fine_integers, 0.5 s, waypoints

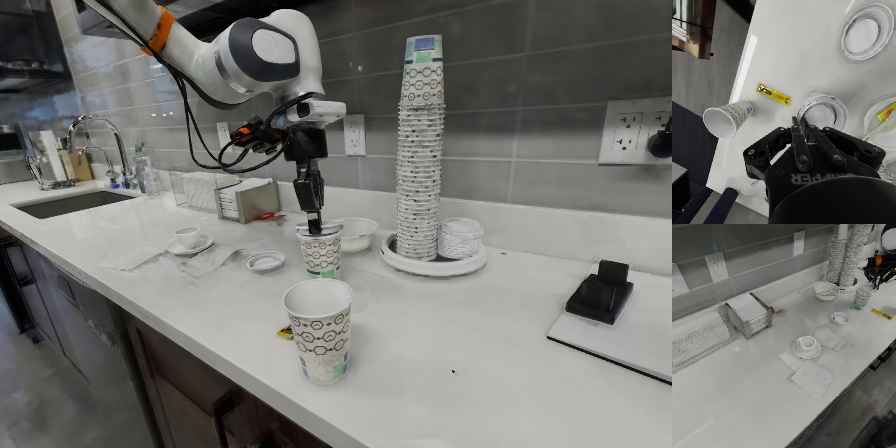R 549 -209 140, -13 -16 -98, 86 47 -20, 10. Camera 126 -581 332, 75 58 -32, 59 -81 -7
54893,-20932,13998,-15679,-26627,3240,1044

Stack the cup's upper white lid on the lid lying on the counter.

55542,-14962,18300,-14432,-27535,2067,0
